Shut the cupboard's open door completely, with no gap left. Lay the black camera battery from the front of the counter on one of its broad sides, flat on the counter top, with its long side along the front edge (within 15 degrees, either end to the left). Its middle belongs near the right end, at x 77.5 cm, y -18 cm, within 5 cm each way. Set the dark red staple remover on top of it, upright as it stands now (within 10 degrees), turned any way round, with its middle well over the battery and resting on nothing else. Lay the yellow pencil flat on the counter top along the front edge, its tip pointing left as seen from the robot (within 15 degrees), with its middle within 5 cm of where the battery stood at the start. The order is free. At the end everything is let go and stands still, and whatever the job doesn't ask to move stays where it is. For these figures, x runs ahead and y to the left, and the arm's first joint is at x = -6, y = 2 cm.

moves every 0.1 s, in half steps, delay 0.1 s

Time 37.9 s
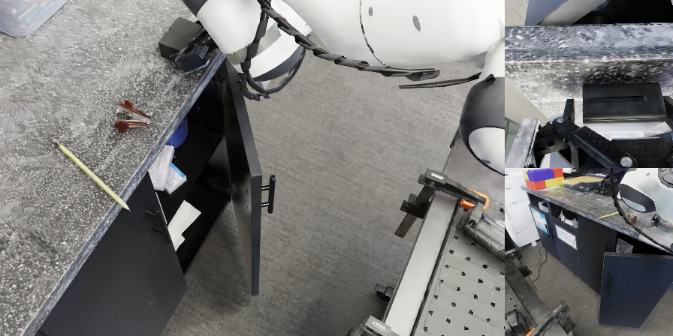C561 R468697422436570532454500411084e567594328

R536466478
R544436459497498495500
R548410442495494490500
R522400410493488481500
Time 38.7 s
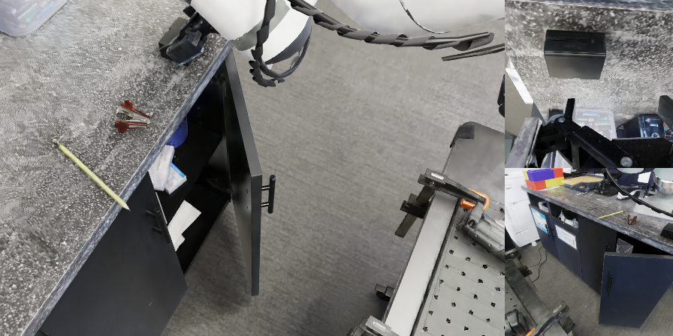C561 R464676405439575523466501406076e568573319

R501504431491490476500
R497506442493490477495
R489506442493488477495
R481502440493486477500
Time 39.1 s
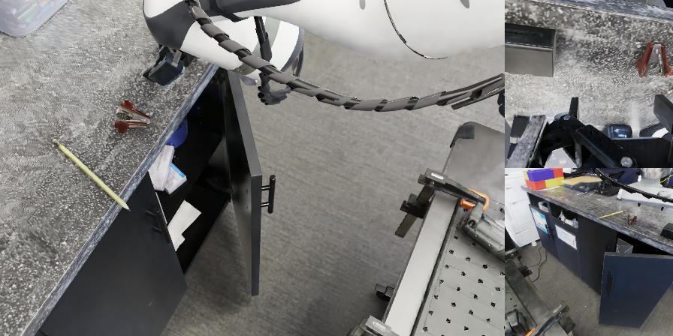C561 R460676393444582515475501403071e566570312

R473504439495488477500
R469506446496488480500
R471510459497490482500
R473512473499494483500
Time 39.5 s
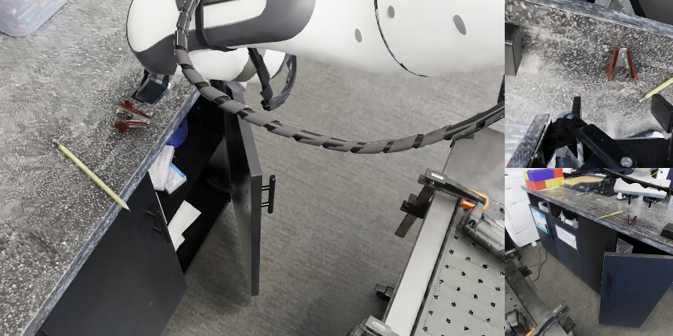C561 R455676382450586507484498401071e565569308

R478522491500496485500
R480530502502500488500
R482534509504500489500
R484536512504502489500
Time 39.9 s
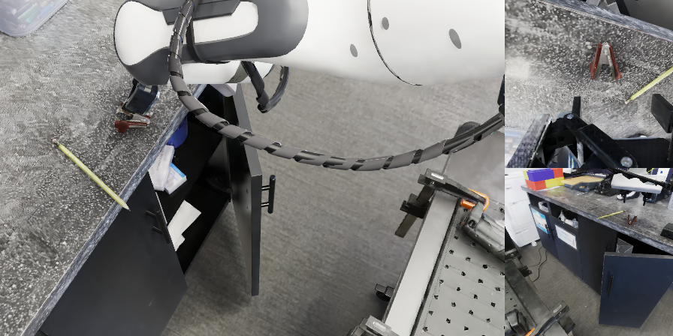C561 R453677379452588504487497401071e564571307

R484534512503502490500
R482530511503502490500
R484528510503500490500
R488522513505502491500
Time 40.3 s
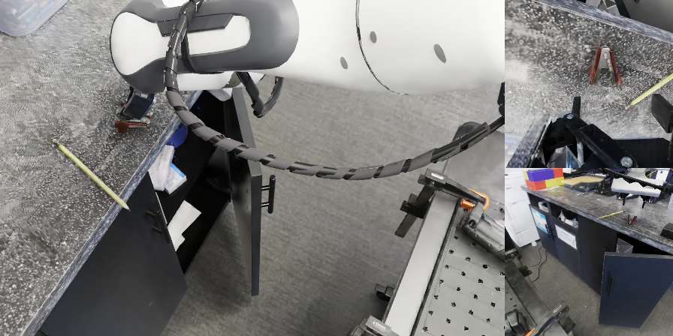C561 R451680379454589503488497401071e563574307

R490518513504502493500
R494516513504504493500
R494514513504504493500
R496514513504504493500
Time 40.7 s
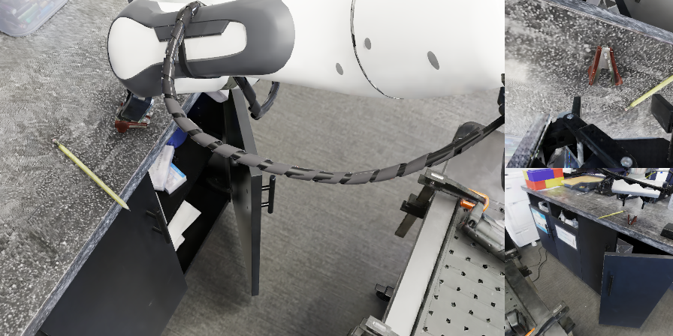C561 R451681379454589503488498401071e562576308

R496512513504504493500
R495512509502504494500
R496510505
R496506501
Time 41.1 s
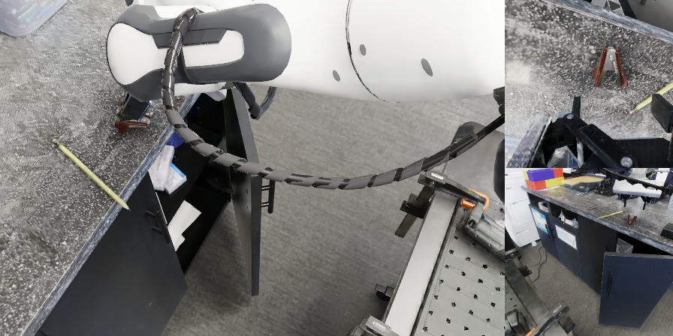C561 R450683380456590505487499401071e561577308

hold
hold
R502496501
R504496499
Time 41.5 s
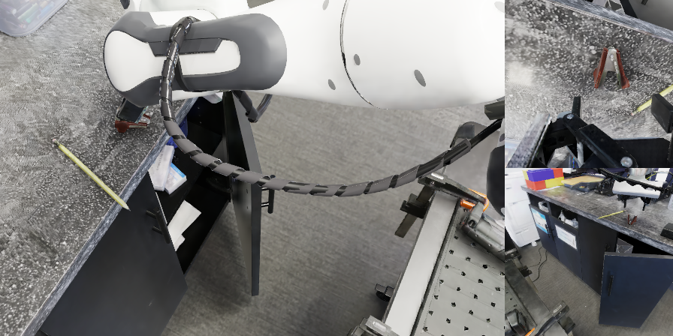C561 R450683380457590506486500401071e561579307

R504498499
R503498497
R503498497
R503498497
R503498497
R503498497
R499518497
R496536499
R487556500500498500495
R477570501500498500495
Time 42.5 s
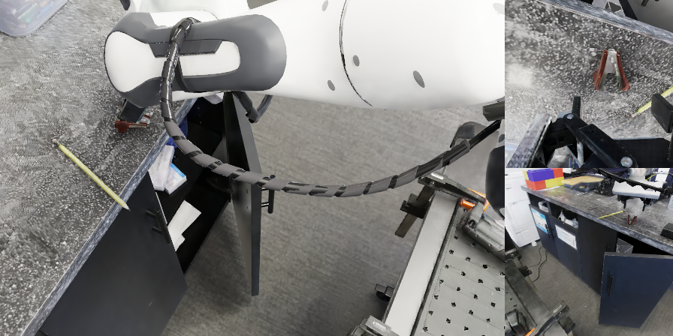C561 R450686380458590505487499401070e560581308

R469568507501498503494
R463562511
R464548514
R466538515
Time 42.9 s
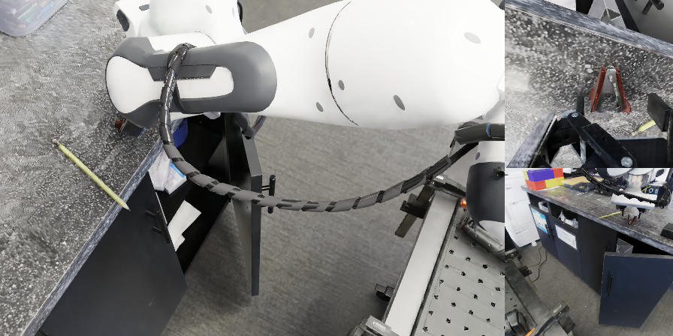C561 R449694379459591504488499401064e559587309

R471522512
R476512511
R481506509501500504460
R485504508501500504460
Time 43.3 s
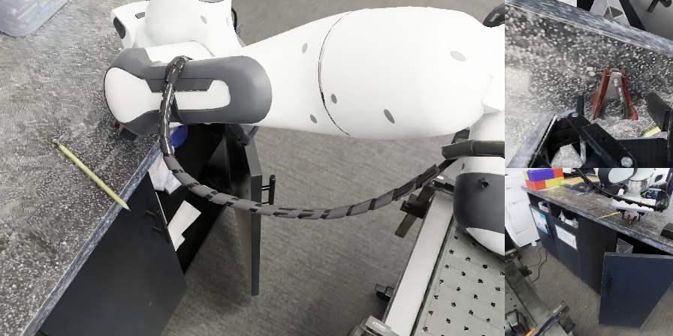C561 R447697380458591505488500401062e559591310

R487506507499500504460
R487506507499500504460
R490508505499500502460
R494510505500500500466
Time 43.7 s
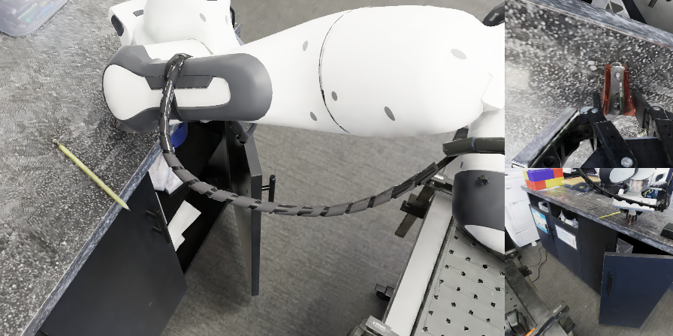C561 R445696380457590505488499401029e559592311

R497510501500500500471
R501510498500500500471
R503510497500500500471
R506510495
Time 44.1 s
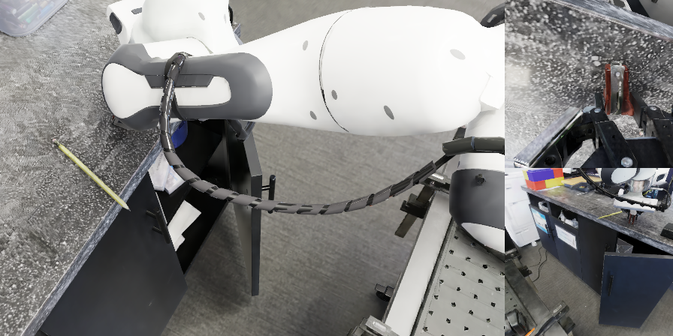C561 R444696381456590505488499401029e559593311

R506510495
R506510495
R506510495
R506494495
R505480497
R510456503
R514432509
R523408520
R533390529
R535408521
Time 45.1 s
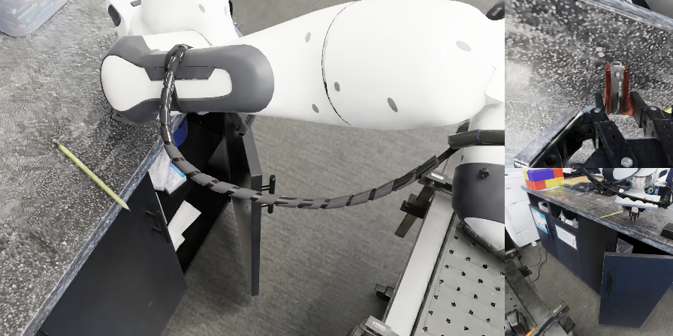C561 R444690384455589506487500401029e560590312

R533432508
R528456496
R524470491
R520474489
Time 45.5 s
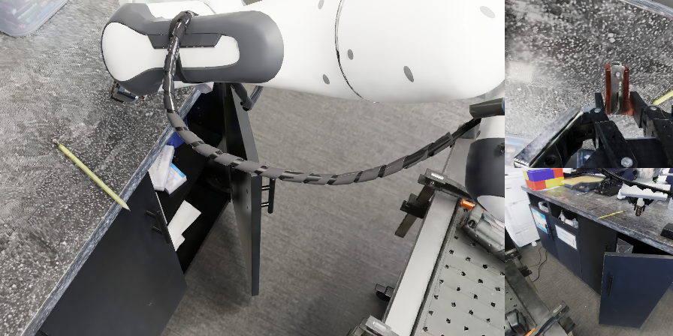C561 R446684386455589506486499401029e561585312

R518476491
R516482495
R515490498
R512500502
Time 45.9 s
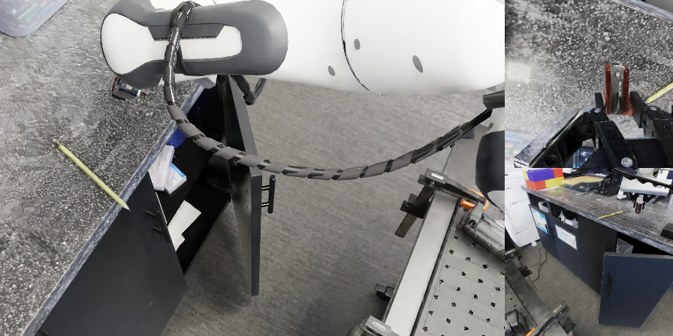C561 R448681385456590505488499401029e561582311

R506506502
R499508502
R496506501
R493502502
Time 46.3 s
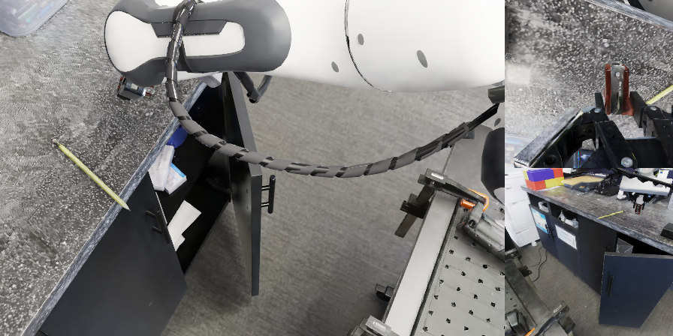C561 R449681384457590504488499401029e562580311

R492500504
R494500505
R494500505
R494500505
R494500505
R494500505
R505496531502508501490
R518490558502514501490
R521490561500514500490
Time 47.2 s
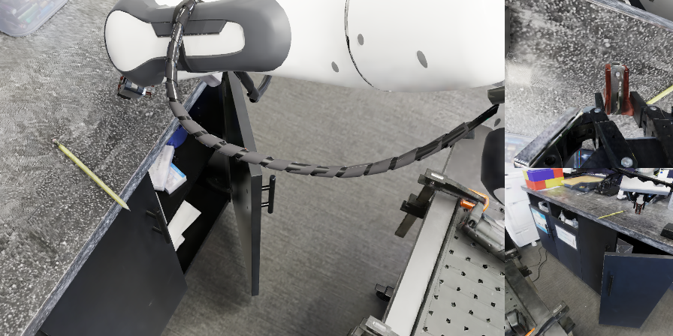C561 R450680387457590506486500401029e562580312

R525490573499518502490
R530490578497520501490
R532490585497522501490
R523494562497516501490
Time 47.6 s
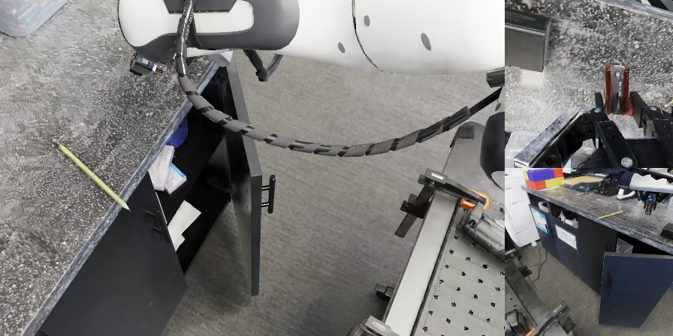C561 R455678398457590510478501403029e563580314

R522496563496516499490
R523496566496518499490
R525496568496518499490
R529506576496518499490
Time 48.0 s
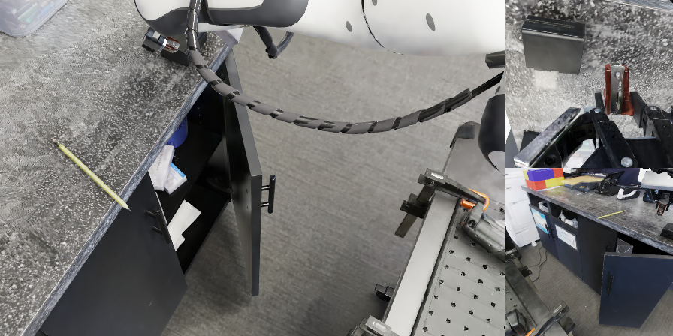C561 R460676408458590514470501405029e565581318

R527516575496518499490
R520520563496514499490
R512532550498510499490
R504538535497508501490
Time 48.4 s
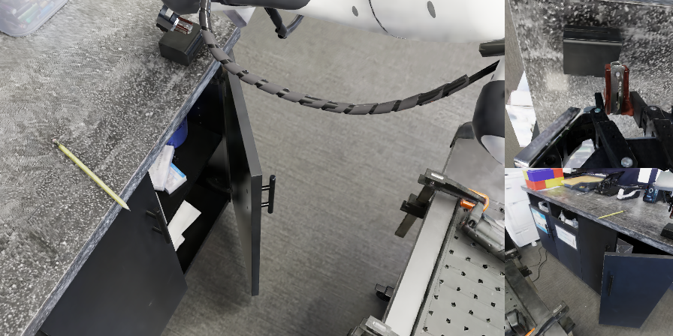C561 R464677418459590516464500407029e566585322

R500540527497506501490
R496532520497506501490
R495528517
R493524515
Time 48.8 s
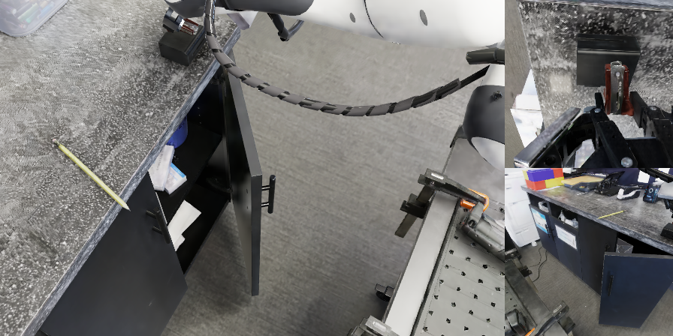C561 R465682421460590517462501407029e566589324

R493524515
R493522515
R494520513
R493520508
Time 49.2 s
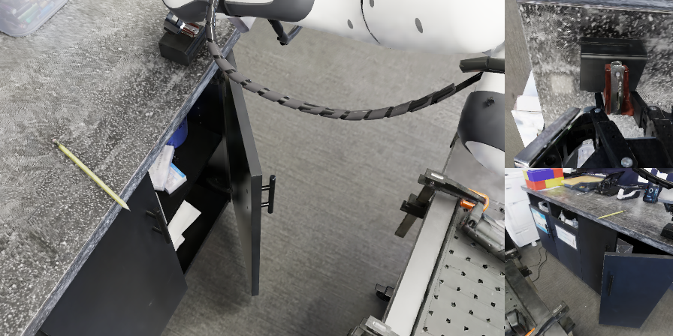C561 R465684422460590517462501408029e566592325

R494516506
R494514506
R494512506
R494512506
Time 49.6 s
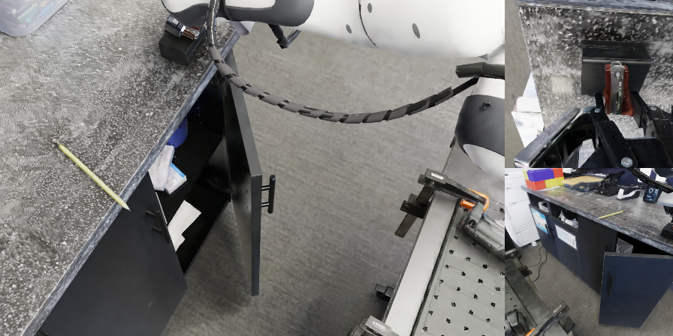C561 R465686422461590517462501407029e566593325

R494510505497504503490
R494508505497504503490
R494506505497504503490
R494506505
